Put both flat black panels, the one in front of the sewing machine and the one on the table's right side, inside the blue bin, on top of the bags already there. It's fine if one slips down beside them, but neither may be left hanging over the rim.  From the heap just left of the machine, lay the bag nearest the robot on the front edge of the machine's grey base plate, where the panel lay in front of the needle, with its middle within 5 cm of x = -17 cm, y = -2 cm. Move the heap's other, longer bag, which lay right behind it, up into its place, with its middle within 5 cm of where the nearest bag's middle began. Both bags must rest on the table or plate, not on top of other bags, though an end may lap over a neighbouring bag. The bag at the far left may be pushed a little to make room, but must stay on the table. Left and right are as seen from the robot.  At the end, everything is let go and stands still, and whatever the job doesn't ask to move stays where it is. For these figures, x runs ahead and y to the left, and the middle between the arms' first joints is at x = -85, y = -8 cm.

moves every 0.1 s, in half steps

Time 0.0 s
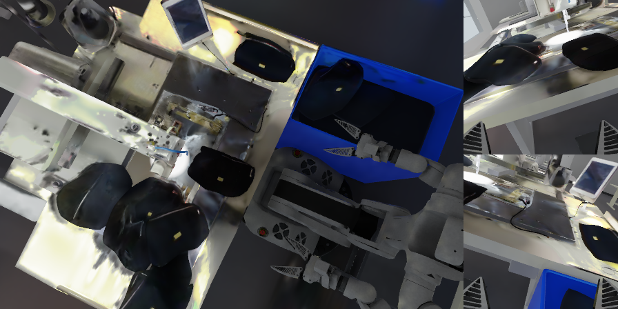C581 R607842322417536542532469590119e742803228 L548843201416537540552530580119e654779095

R488500497499500502460 L488498501503498499500
R476500496499500502460 L477496503
R473502497501500503460 L468492503503496499500
R472500499500500504473 L468492503e500538509
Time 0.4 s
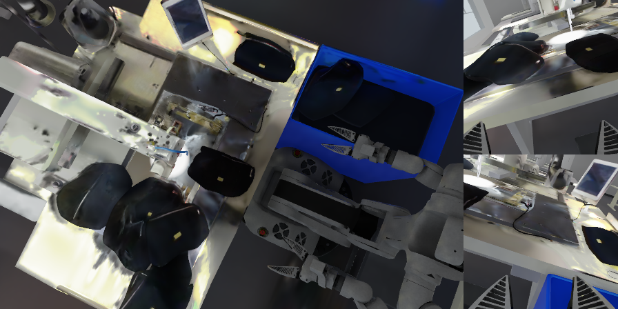C581 R603842321416535541532471590059e740807229 L544843202416538539551528581119e652783096

R470500498500500504481 L467488505504498500500e500538509
R478498499 L475490502
R479500497 L475492502503496499500
R475500498499500502500 L472496503
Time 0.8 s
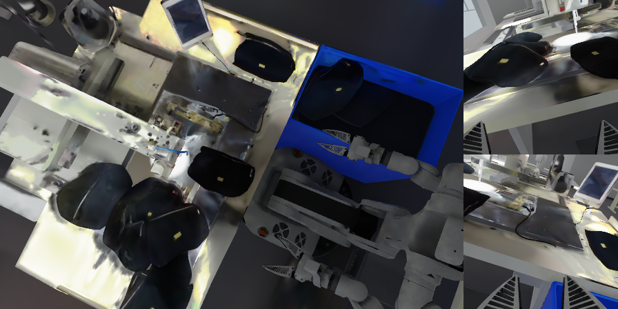C581 R598842320415533541533471590047e737811230 L539842202416538539550525583119e652788097

R470500498 L467490505503496499500
R471500496498498504500 L468490503504496500500
R471500496 L466488503504496500500
R469500495498500504500 L466492503e468514503
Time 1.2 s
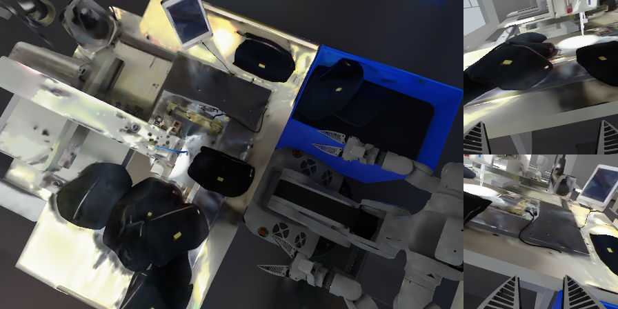C581 R592842319414532540532473591047e734816232 L534841203416538538548522585119e648793099

R469500495 L466490503503496499500e463512504
R472500499501500503500 L469492506
R471500496500500504500 L467490505503498499500
R471500496 L466492503
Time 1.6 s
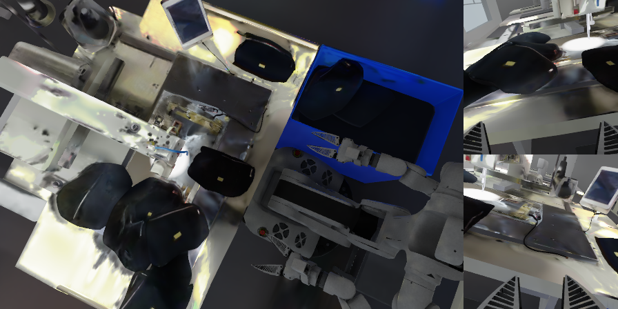C581 R586843317413530540533475591047e730820233 L528840204416539537547519586119e642796100

R470498498 L466492503503496499500
R472500499499500502500 L468492503
R471500496 L467490505503498499500
R469500495498500504500 L468492503503498499500
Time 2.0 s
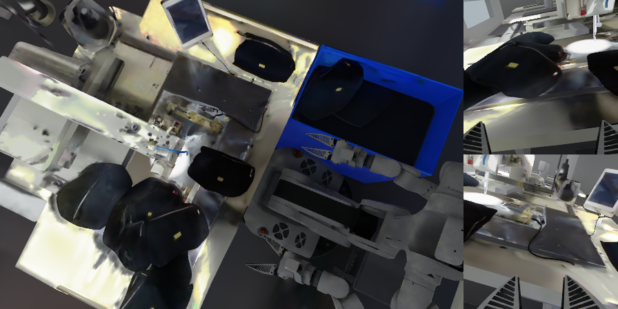C581 R581843316413529539533476591047e726824235 L522839205416539536545517587119e636799101

R470500498 L466490503504496500500e465502504
R471498496 L468492503e464502506
R473498497499500502500 L467490505503498499500
R473500497 L467492505503498499500
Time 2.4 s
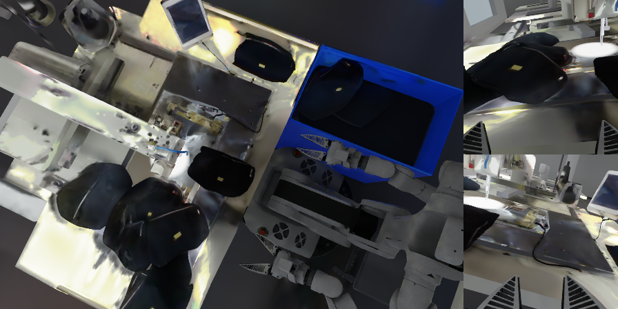C581 R575843315412528538533477592047e722827236 L516838206415540536544514589119e631800102

R471502496497500501500 L467492505503498499500
R470500498 L468494503503496499500
R471500496497500501500 L468492503
R470500493 L468490503503498499500
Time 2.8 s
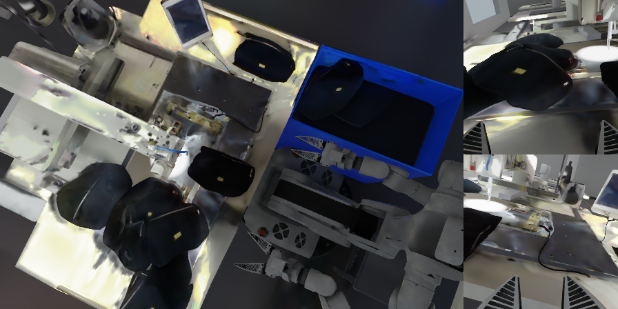C581 R569843313412528538532479592047e717830236 L510837206415540535542512590119e625802104

R470500493499500502500 L468492503
R471500496498502504500 L468494503503498499500
R473500497e480516515 L468496503
R469496495497500501500e478518521 L468494503501498498500
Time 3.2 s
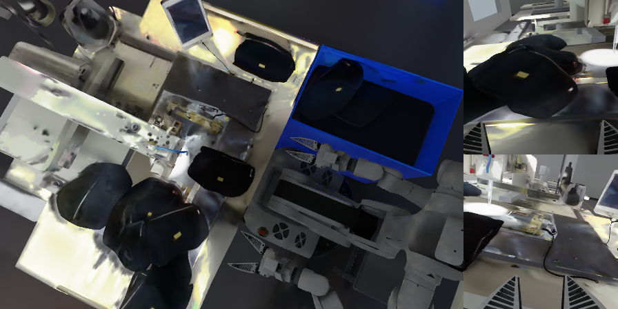C581 R564843312412528538533480592047e712832237 L504837207415541534541509591119e620803106

R469500491 L469494506e474512515
R469500491 L466492503503498499500e476514516
R470500493497500501500 L468492503
R471500496 L469494506503498499500
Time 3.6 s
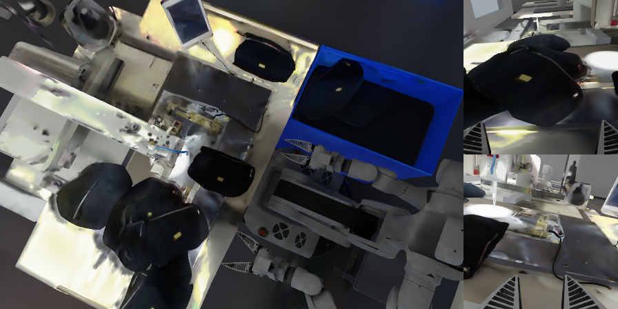C581 R558844310411528536532482593047e707834239 L498836208416541534540508591119e616805109

R472500494497502501500 L469494506
R474500495 L468494503501498498500
R474500495496500498500e472514518 L470496504
R471500496e471516522 L466494503503498499500
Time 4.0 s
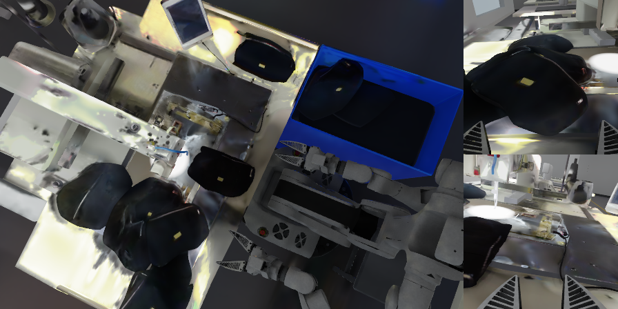C581 R553844309411529536533484593047e702836240 L492836209416542533539506592119e611805111

R468498493498500499500 L468496503
R481500494e485510515 L481494503e487504510
R483500495497500501500 L481494505
R477502492496500498500 L474498504
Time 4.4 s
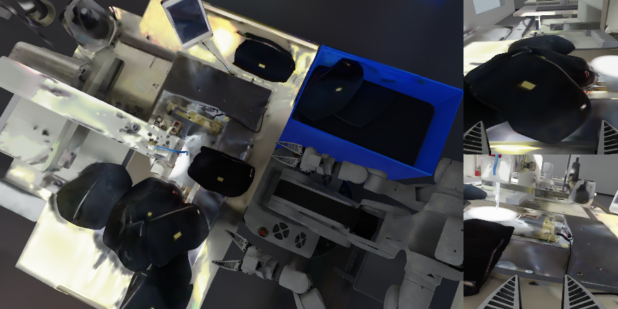C581 R548844307411530536533485593047e698838243 L488836210416542534539505592119e607805112

R482500492e483508514 L479496502e485500509
R482498496 L478494501501500498500
R476500494 L474498504
R472502490496500500500 L470496504
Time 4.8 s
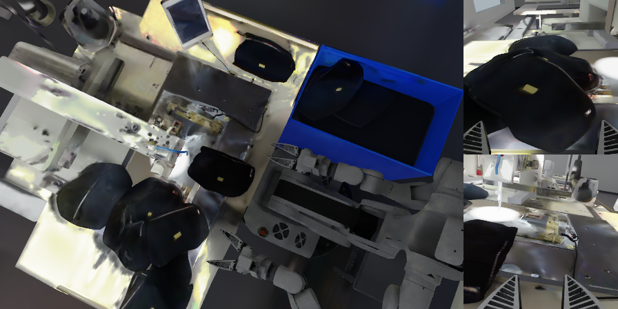C581 R544844306412531535533486593047e694839245 L483836210416543534539504592119e604805114

R481500494e481506513 L481496503e486500507
R482498492 L479496502
R477500492499500497500 L475500502501500498500
R484502493e479506513 L480498500e486496507
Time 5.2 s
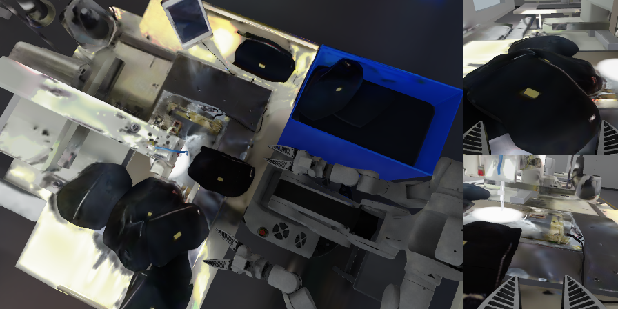C581 R540845305412532535533488594047e690840247 L479836210417543534539503592119e601804116

R482498496 L479496502
R475500491498500499500 L476500505
R482500492e480504511 L481496503e486496507
R482500492496500498500 L479494502500500500500
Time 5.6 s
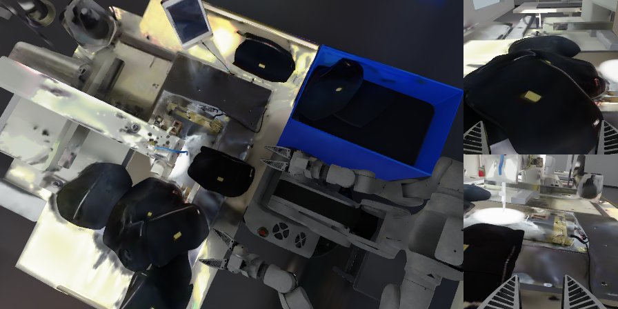C581 R537845304412533535533489594047e686841248 L476836211417544534539503592119e599804117

R488502497e487504514 L484496502e489496506
R482500492 L479494502
R477502492498500499500 L476500505501500498500
R482500492e481502509 L480496500e486496507
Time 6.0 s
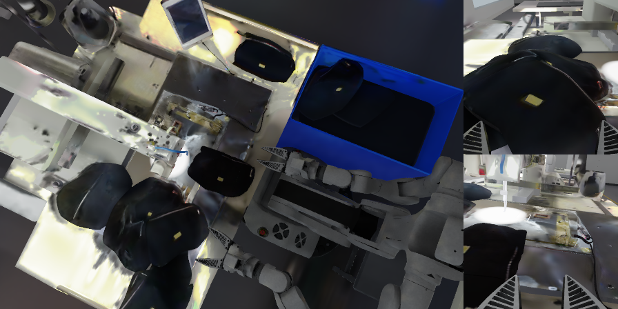C581 R534845302412534534533490594047e683841250 L472836212417545534539502592119e596803118

R482498492496500500500 L480494500
R488500497 L488500503
R485502494 L482498501
R482502492498500499500 L479498502
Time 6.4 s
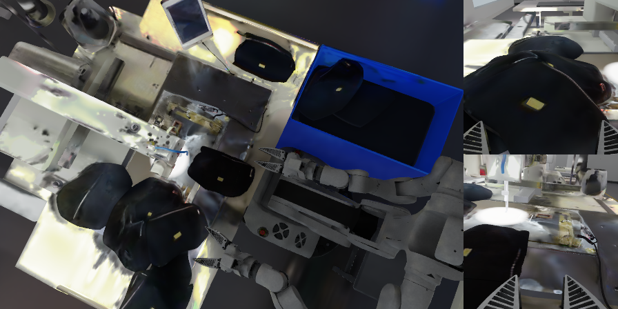C581 R531845302413535534533491594047e680841250 L470837212418545534539502592119e594803119

R485498494e484502511 L485496500e489496506
R487498494 L485494500501500498500
R486502496499500497500 L481496503
R482502490 L481496503
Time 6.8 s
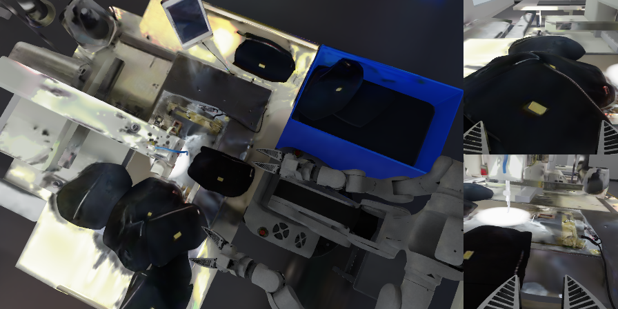C581 R528846301413536534533492594047e677841251 L466837212418546535539501592119e592802121

R482498490 L484496502
R485500494498500499500 L485498500
R487500494 L487498501
R489500495496500498500 L488498501
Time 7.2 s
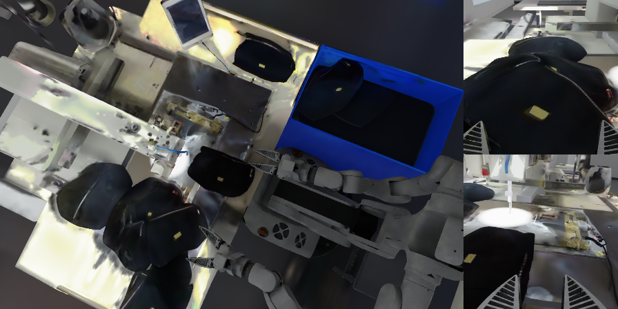C581 R525846300413537533533493594047e674840251 L463837213418546535539501592119e590801122

R490500493 L488498501
R489500495e491502511 L488500501
R491502496e492502514 L488500501
R491502500 L488498501501500498500
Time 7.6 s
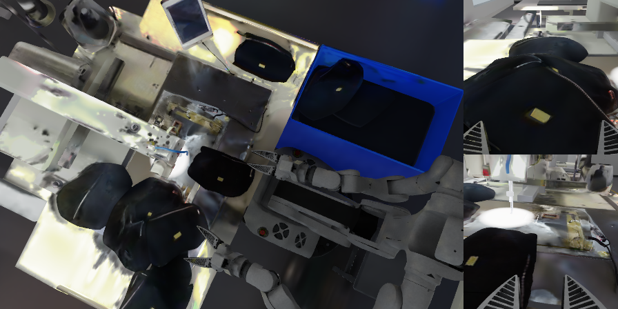C581 R524846299413537533533494594047e672840252 L461837213418546534539501592119e589801123

R489502495498498499500 L488498501
R490500493 L489498504
R489500495 L491500505
R489500495 L490498502
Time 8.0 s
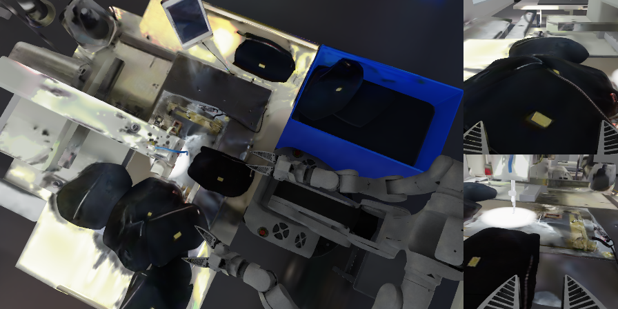C581 R522846298413538532532494594047e670840252 L460837213418546535539501592119e587801124

R489498495 L490500502
R493500497 L493500501
R495500498 L496498500
R496496498e496502509
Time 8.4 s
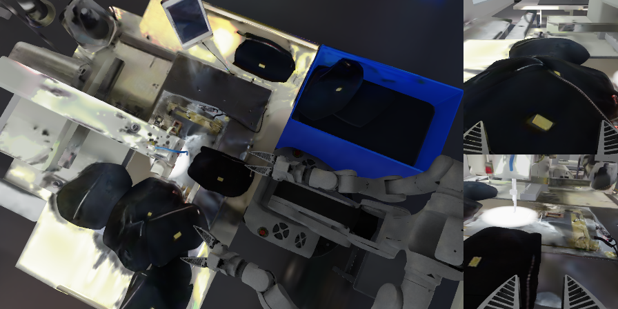C581 R521847298413538532532495594047e669840252 L458836213418546535539500592119e587801125

R496494498e496502509
R500496500
hold
hold
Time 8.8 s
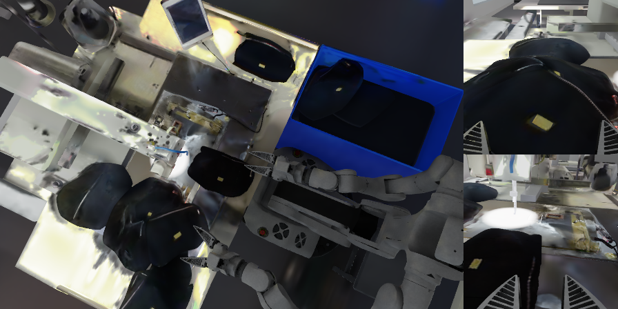C581 R521846298413538532532495594047e669840253 L458836213418546535539501592119e587801125

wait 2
R489504504496500498500 L491506505500502500500
R477508507 L483510510500504500500
R471510511495498496500 L476506509502504501500
R470508509495498496500 L472500509502504501500
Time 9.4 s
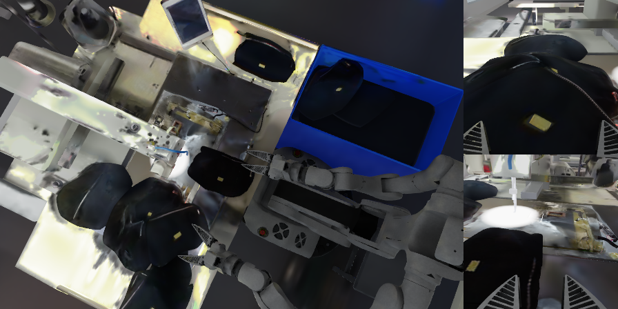C581 R517847299414540531532496595047e665839255 L455840215420547537542501591119e585800126

R474506510 L474500508
R473508506497498497500 L475498507502502501500
R473508508495498496500e469496526 L478500510
R472508509e468494528 L477500507501504503500
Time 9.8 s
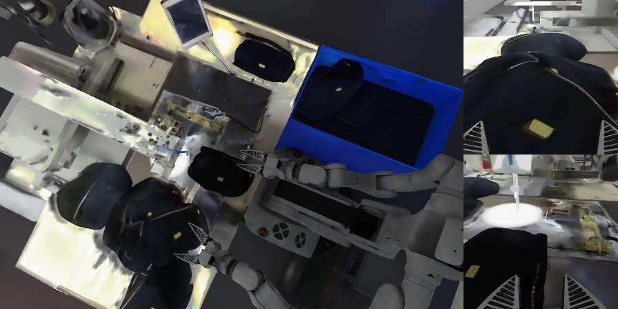C581 R511849300414543528530498595047e659838257 L451842217421547539544501590119e582799129

R473508521499500497500 L478500510
R473508517497498497500 L478500506502502501500
R474504510 L482498507
R474508508497498497500 L482500505502502501500
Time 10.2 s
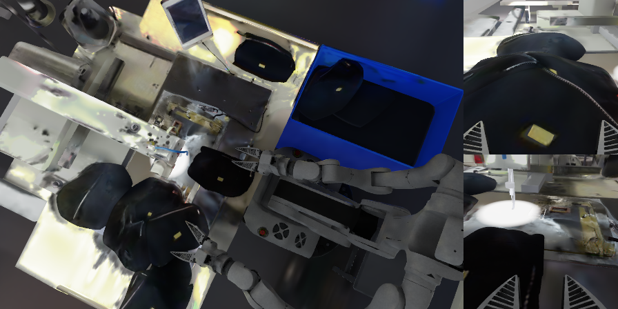C581 R507851303415545528530498595047e654836260 L448843218422547540546501589119e580798130

R473510508 L483504508
R472508509496498498500 L484504506
R480504506e481494522 L489500506
R484502506e486496522 L489504504501502503500
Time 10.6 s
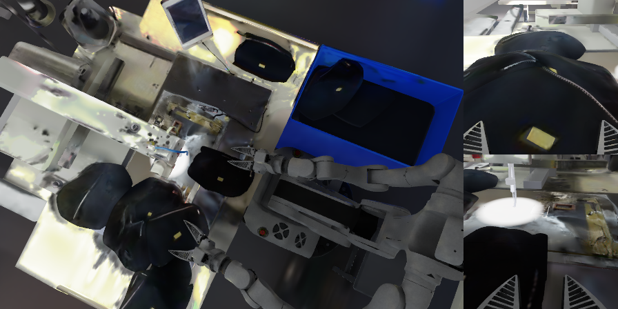C581 R502853304415547525528500596047e650835263 L446845219422547541547501588119e579799132

R484508512501500498500 L489512504
R484512506 L490516502
R485512504 L494516504
R487516505 L494518504
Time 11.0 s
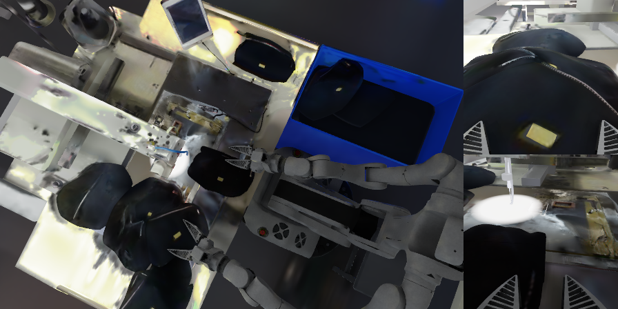C581 R500856305416547525528499596047e648834265 L444849220422546542548501588119e578799133

R489518504 L495524502
R492510503 L497518501
R497506501 L500510500
R500504500498500499460 L501504498500500500460
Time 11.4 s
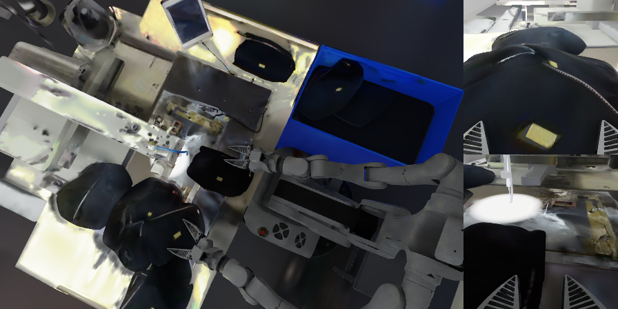C581 R499857305415547525528499596038e648834266 L444851220422546542548500588110e578800134

R500504500498500499460 L501504498500500500460
R501504503498500499472e498500510 L502506496500500500460
R502506501499500497491e500500511 L502506496500500500460
R503504503501500498491 L502506496498500499460
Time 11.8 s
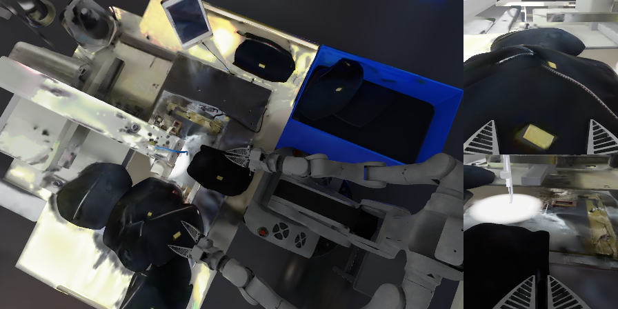C581 R498857305415547525528500596009e648834267 L444850221422546543548500588097e578800134

R502502501501500498491 L502506496498498499460
R503490499499500502491 L502498496
R503478499 L502492496
R504470500500502504491 L503486499
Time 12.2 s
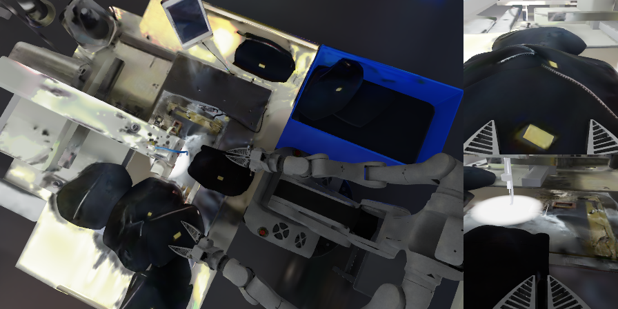C581 R499856305415547525528500596009e648834267 L444850220422546542547501588097e578800134

R504466502 L502480501
R502476501 L499480502
R502476501500500504491 L499478502
R503468503499502506491e509506510 L499476502
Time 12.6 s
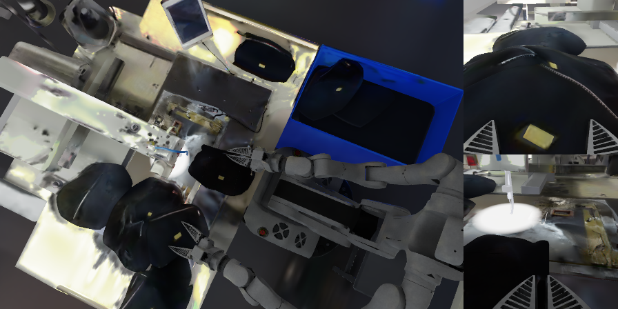C581 R500851305415545525529500596009e648834266 L445849220422547541547501588097e578800133

R507466503499502506491 L498476504
R507464503501502507491 L498476504
R508468501499502506491 L498472504
R507470499499502506491 L499472502
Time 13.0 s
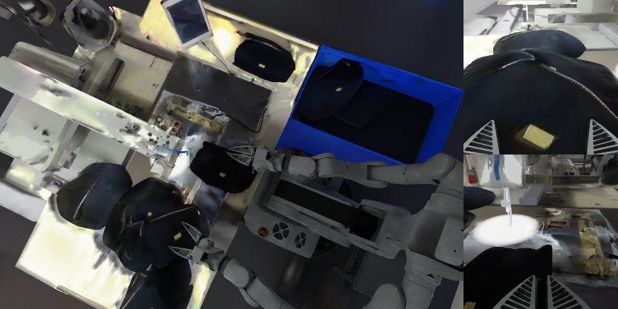C581 R501845306413541527530502595009e650835267 L445846220422547541547501588096e578799133

R505476498 L498476504
R508476501500500504491 L498478504
R510472502500502504491 L498476504
R512470503499502506491 L498474504
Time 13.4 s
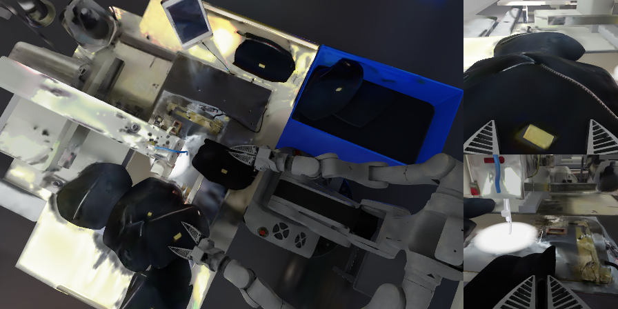C581 R503840306412539528531502595009e651836266 L446844220422547541547501588096e578798133

R512468503499502506491e510506507 L498472504
R514470504499502506491 L498472504
R513470506502502505491 L499472502
R509476500500502504491 L499476502
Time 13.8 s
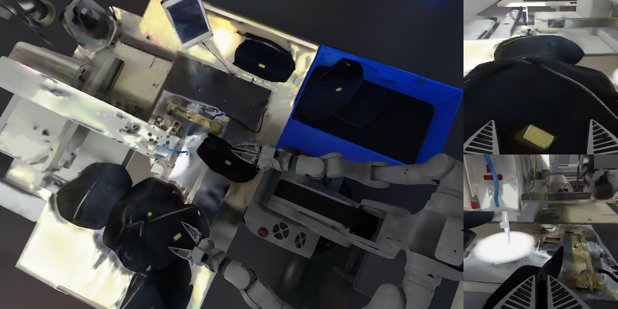C581 R505835307411536529532503595009e652836267 L446842220422547541547501588096e578797132

R509476500500502504491 L498482504
R511472500499502506491 L498486504
R513470501499502506491 L498488504
R513470501499502506491 L498488504
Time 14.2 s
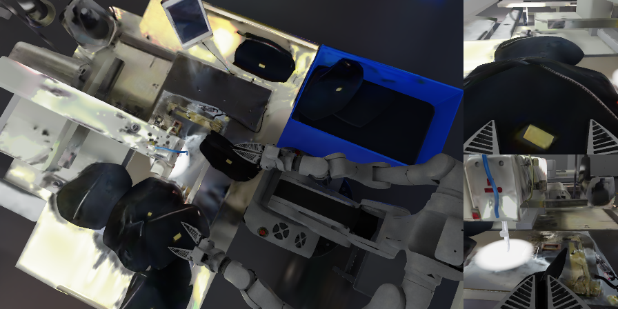C581 R507829307410532530533504594009e654837266 L446841220422547541547501588096e578797132

R512470503499502506491 L498488504
R512472503500502504491e507504510 L497490503
R511474505500502504491e506504511 L497494501
R507482503
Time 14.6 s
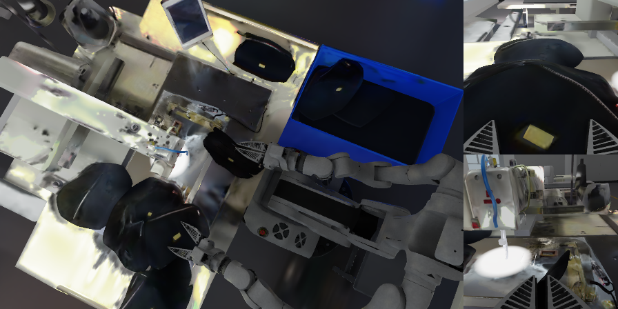C581 R509825308410530531534505594009e655838267 L446840220422547541547501588096e578797132

R504482500500502504491
R507482499
R505478498500500504491
R506480501500500504491
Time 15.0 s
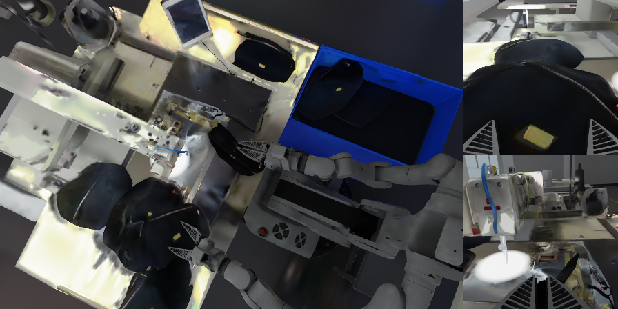C581 R510823308410528532535506593009e655838266 L446839220422546541547501588096e578797132

R506484501
R504484500500502504491
R504486500
R504484500
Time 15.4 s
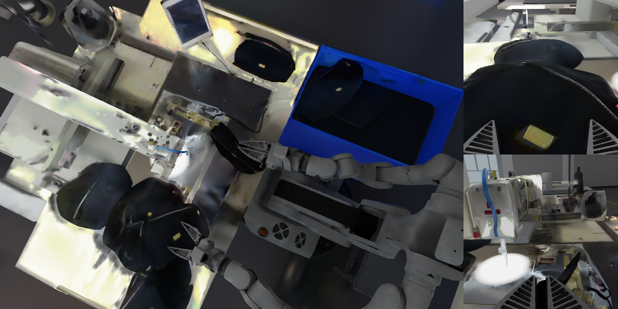C581 R511820308409527533535506593009e656838266 L446839220422546541547501588096e578797132

R505482502e503502512
R505484502501502503491e503504512
R503482503
R503482499500500504491
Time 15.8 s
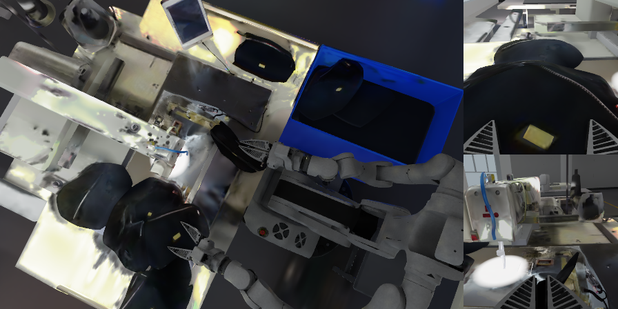C581 R513819309410526534536506593009e656838267 L446839220422546541547501588096e578797132

R503480499
R503482499500500504491
R504484500
R504486500498500504491
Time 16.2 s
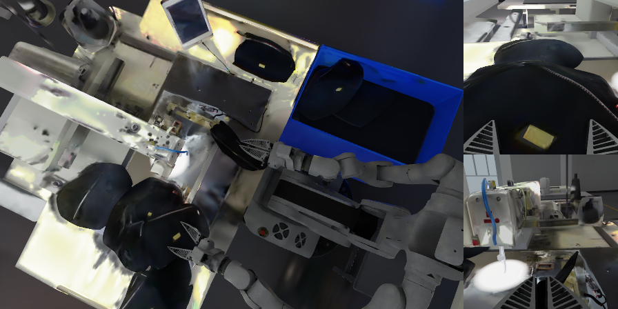C581 R513816309409524534536506593009e656838267 L446839220422546541547501588096e578797132

R503488499
R502492501
R500494500
R500496500
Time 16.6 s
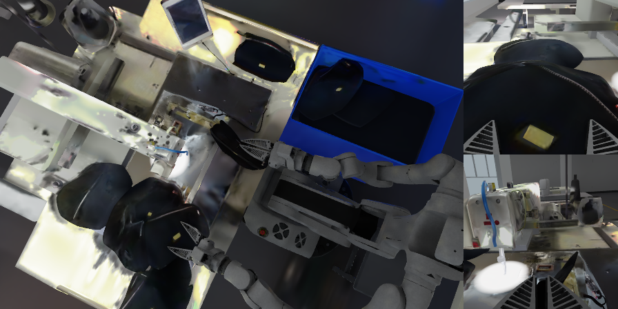C581 R513816309409524534536507593009e656838267 L446839220422546541547501588096e578797132

R501496498
R501496498
R500496500
hold
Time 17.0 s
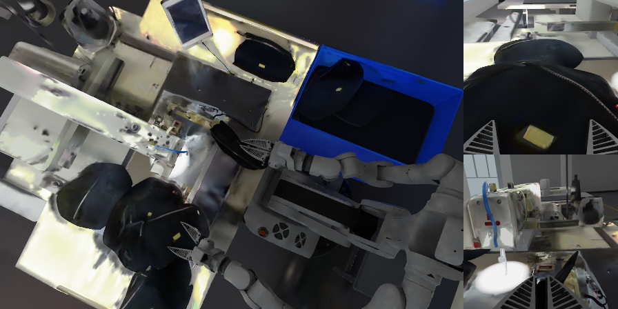C581 R513815309409524534536507593009e657839267 L446839220422546541547501588096e578797132

hold
R511498505 L508500508500502500490
R523498508 L514500517
R529502508502498501492 L520500524500504500490
